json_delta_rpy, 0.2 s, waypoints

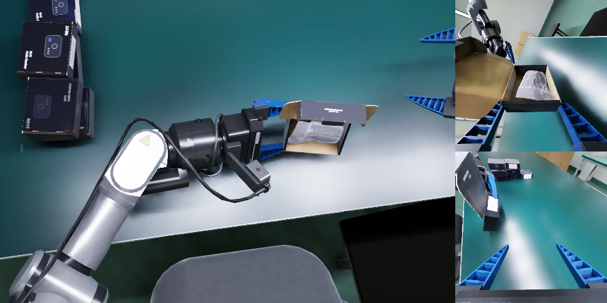R 430 -400 148, 38 67 -64, 91 -40 12, 100. L 370 -176 88, 7 -98 -18, -45 13 -89, 91. Camera 140 -20 1037, 21 -3 -98, -13 -99 0

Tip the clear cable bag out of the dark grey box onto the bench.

{"right": {"position": {"x": -0.1, "y": -0.3, "z": -0.1}, "rotation": {"roll": 0.0, "pitch": -0.1, "yaw": 0.0}}, "left": {"position": {"x": 4.0, "y": -19.2, "z": 2.0}, "rotation": {"roll": 1.6, "pitch": -16.0, "yaw": -3.3}, "grip": 0.84}}
